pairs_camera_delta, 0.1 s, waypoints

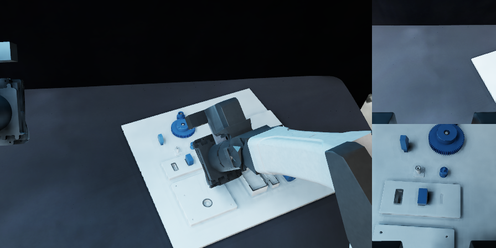R 61 123 818, -28 19 94, 89 -32 33, 20. L -290 21 646, -5 -6 100, 100 -5 5, 23. Camera 709, 1 -69 -72

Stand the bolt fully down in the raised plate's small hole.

R: position x=+0 y=+1 z=+1 rotation rx=+0.3 ry=+0.3 rz=-0.2 grip=-20 | L: position x=+0 y=+0 z=+0 rotation rx=-0.2 ry=-0.3 rz=-0.4
